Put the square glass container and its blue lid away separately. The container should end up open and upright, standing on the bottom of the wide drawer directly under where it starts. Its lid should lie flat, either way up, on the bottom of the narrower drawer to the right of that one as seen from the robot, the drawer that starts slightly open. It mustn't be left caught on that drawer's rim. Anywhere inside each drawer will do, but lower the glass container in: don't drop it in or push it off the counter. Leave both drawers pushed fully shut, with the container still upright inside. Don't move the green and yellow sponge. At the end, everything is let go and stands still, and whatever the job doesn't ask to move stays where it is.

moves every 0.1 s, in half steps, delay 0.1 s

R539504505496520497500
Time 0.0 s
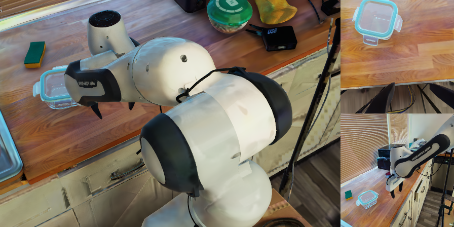C552 R465732433497600502592502540080e517618335

R580508510493542495500
R615512516491560491500
R635512519489568489500
R639510519488570487500
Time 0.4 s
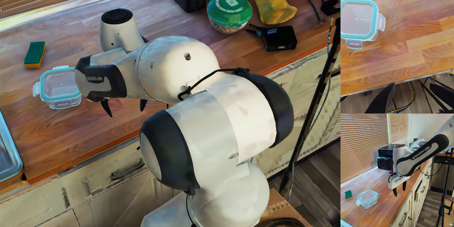C552 R477734435499600498598502517080e517618336

R635508517488570485500
R633510517488570485500
R629510518488570485500
R630510522488570485500
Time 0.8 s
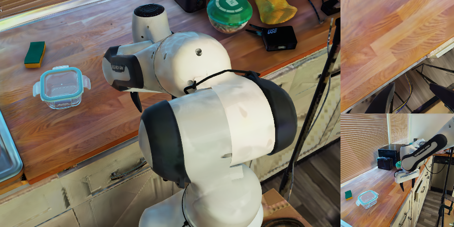C552 R495735436502600492599497486080e517618337

R630512524488572485500
R618514523488568500500
R604516523490566513500
R591518519491562527500
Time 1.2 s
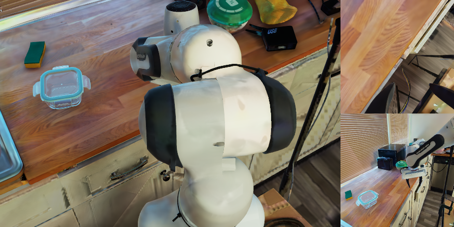C552 R514738438501599487588493454080e518618341

R581518516494562535500
R575520517497560539500
R571522517499558540500
R567534522505554538500
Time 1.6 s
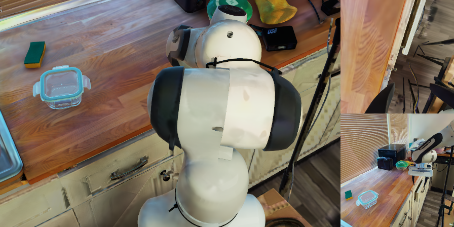C552 R527742438480597487569504428080e520618346

R566546526508550535500
R562570530519538526500
R559592535530530514500
R548610532533522506500
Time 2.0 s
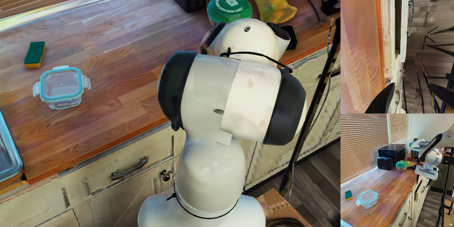C552 R536748441461592500546520414080e523619353

R539620525532520502500
R523612519520512499500
R512604519510506499500
R504568518
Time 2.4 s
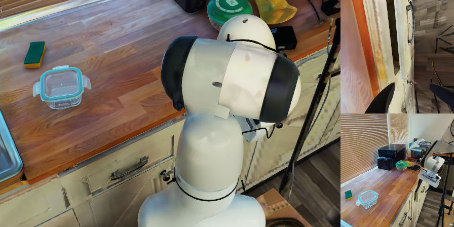C552 R542765443459590517537533413080e524622365

R499536522
R501510524
R501496524506500497500
R501492520508500497500
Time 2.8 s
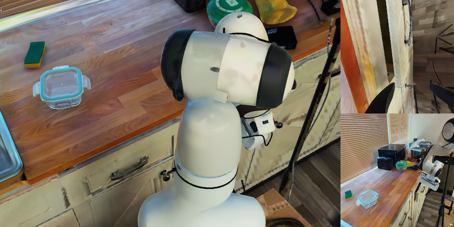C552 R542772443459590516537532413080e524626372

R498494516506500499500
R498496512
R497496506
R501498504
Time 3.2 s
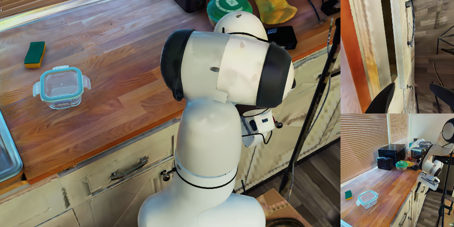C552 R542772445460590518537534413080e524626373

hold
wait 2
R496504502
R493508505
R489514507
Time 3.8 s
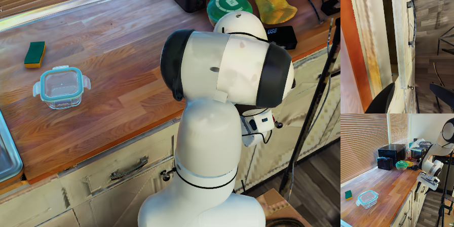C552 R542772446460590519537534414080e524626373

R489518507
R493528505
R496536502
R500542502
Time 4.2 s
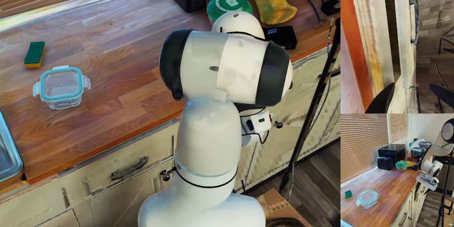C552 R540773447459589520536535414080e523626374

R502546502
R504546503
R504546503
R506534503
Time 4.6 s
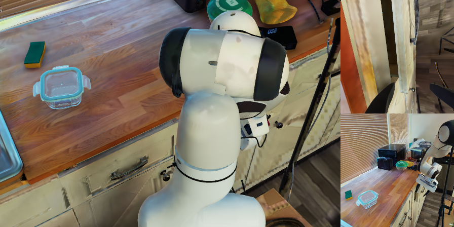C552 R539778447460589519536535414080e523628378

R506524503
R512514497
R515508488
R521506477499498496500
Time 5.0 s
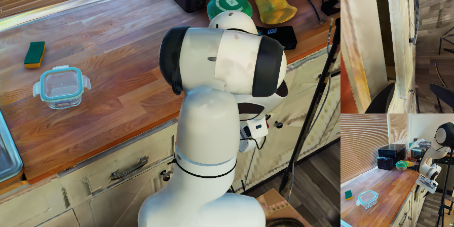C552 R539781447460590519537534414080e523630381

R526504464497498494500
R531502446493498489500
R539500427488498483500
R554496398479502474500
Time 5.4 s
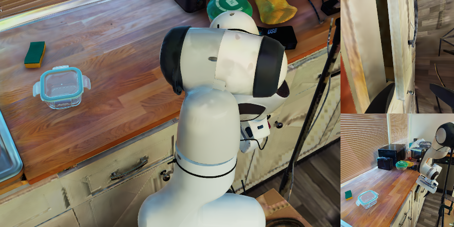C552 R541781447461590519539534414080e523630380

R567492373468506470500
R576488351462512467500
R579488343462516467500
R579488341462518467500
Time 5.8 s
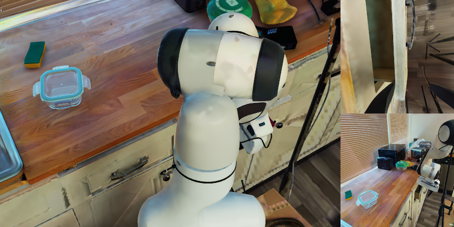C552 R546779438474596507543518412080e522627376

R577488343463518466500
R559492374475516477500
R541496406484512488500
R526500432491510495500
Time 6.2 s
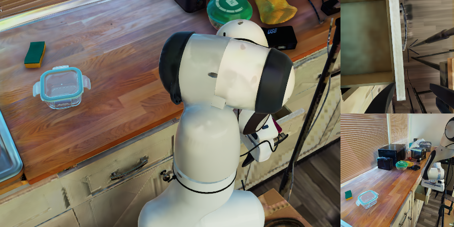C552 R554777424488599493540498409080e523624369

R520500447494508497500
R516500452494508497500
R516500452494506499500
R516500452494506499500
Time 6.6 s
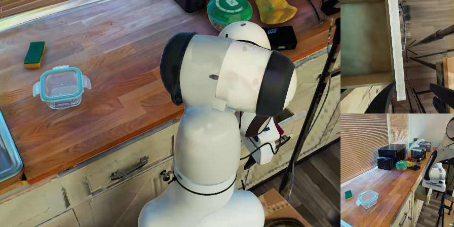C552 R555777423489599492540497408080e524623367

R516500452494506499500
R524500436494506499500
R534500419494506499500
R534500421494506499500
R531500426494508499500
R526500434496508499500
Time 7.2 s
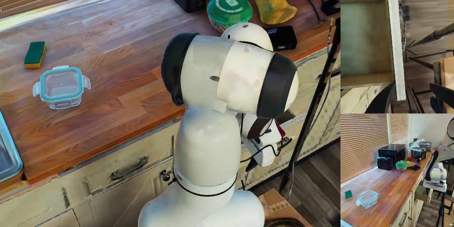C552 R556777420490599492540497408080e524623366

R521500443496506499500
R505500479496506501500
R492500513494506501500
R469456524494506501500
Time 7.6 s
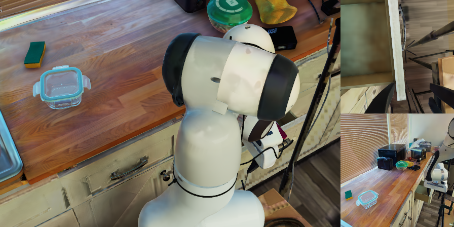C552 R557777419490599492540497408080e524623365

R447412531494506501500
R432390533500490500500
R427376527510474503500
R430382519517458504500
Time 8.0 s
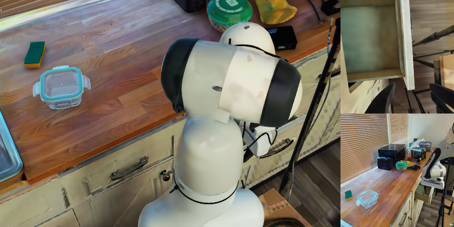C552 R551769426491599491542495410080e524621359

R433396510519448504500
R434410504520440501500
R434418502520436501500
R432426501520434499500
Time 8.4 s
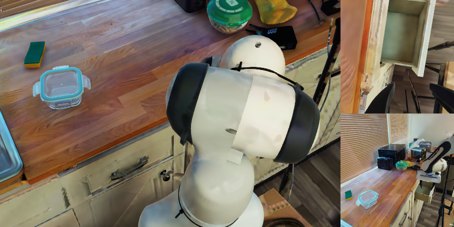C552 R542754432491600500564506423080e526619342

R429430499520434499500
R415436499516438498500
R403438496512442497500
R378448493505452495500
